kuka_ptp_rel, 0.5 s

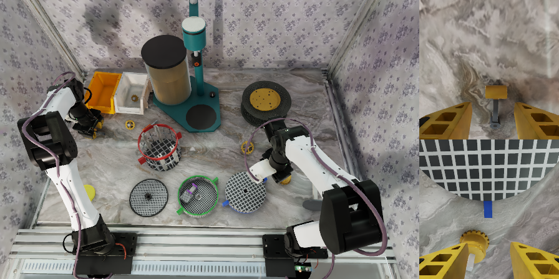R joints 15 84 55 -61 0 -106, 230 -247 73, 0 -1 -100, 86 50 0, 38. L joints 15 132 106 -64 1 -57, 422 433 18, -1 -1 -100, 96 -27 0, 37. Camera -84 -49 877, 48 2 -88, 1 -100 -2

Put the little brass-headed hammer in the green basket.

R: PTP_REL {A1 0.00, A2 0.04, A3 0.00, A4 0.00, A5 0.00, A6 0.05}
R: GRIP(38.5)
L: PTP_REL {A1 -0.04, A2 0.43, A3 0.63, A4 -0.80, A5 -0.12, A6 -0.02}
L: GRIP(37.8)
